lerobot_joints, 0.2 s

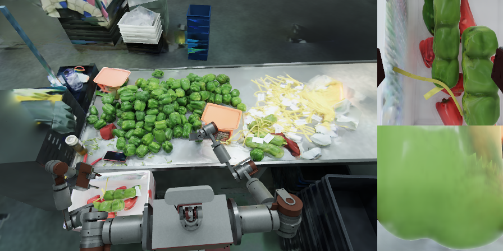R joints 150 -99 -116 -56 9 90 26, 649 -100 54, 43 2 -90, 2 -100 -2, 64. L joints -101 -54 67 -116 -75 129 68, 335 572 139, 1 -44 -90, -100 0 -1, 72. Camera -134 -2 1368, 57 -2 -82, -7 -100 -3
{"right_j1.pos": 149.7, "right_j2.pos": -98.9, "right_j3.pos": -116.0, "right_j4.pos": -56.2, "right_j5.pos": 8.7, "right_j6.pos": 89.9, "right_j7.pos": 25.8, "right_grip.pos": 76, "left_j1.pos": -100.7, "left_j2.pos": -54.2, "left_j3.pos": 67.3, "left_j4.pos": -116.1, "left_j5.pos": -74.9, "left_j6.pos": 129.5, "left_j7.pos": 68.0, "left_grip.pos": 86}

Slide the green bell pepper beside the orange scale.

{"right_j1.pos": 150.2, "right_j2.pos": -99.1, "right_j3.pos": -116.2, "right_j4.pos": -55.4, "right_j5.pos": 7.7, "right_j6.pos": 90.6, "right_j7.pos": 27.0, "right_grip.pos": 29, "left_j1.pos": -100.7, "left_j2.pos": -54.2, "left_j3.pos": 67.3, "left_j4.pos": -116.1, "left_j5.pos": -74.9, "left_j6.pos": 129.5, "left_j7.pos": 68.0, "left_grip.pos": 84}
